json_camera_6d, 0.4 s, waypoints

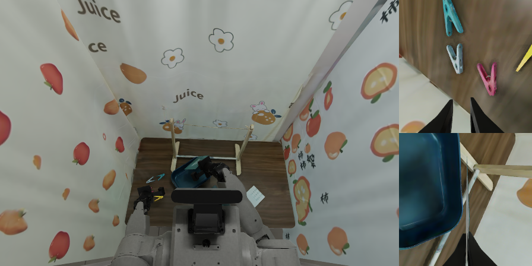R 2 180 1163, -49 -1 87, -40 -88 -24, 2. L -306 332 1200, -13 -11 99, 21 97 13, 18. Camera 1304, -1 -47 -88
{"right": {"position": [0.002, 0.180, 1.163], "rotation": [-0.773, 0.469, -0.427, -0.404, -0.883, -0.238], "gripper": 0.002}, "left": {"position": [-0.306, 0.332, 1.200], "rotation": [0.969, -0.225, 0.104, 0.211, 0.968, 0.132], "gripper": 0.018}}

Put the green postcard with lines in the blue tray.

{"right": {"position": [-0.038, 0.189, 1.162], "rotation": [-0.735, 0.587, -0.340, -0.590, -0.800, -0.108], "gripper": 0.000}, "left": {"position": [-0.307, 0.332, 1.200], "rotation": [0.969, -0.225, 0.104, 0.211, 0.968, 0.133], "gripper": 0.019}}
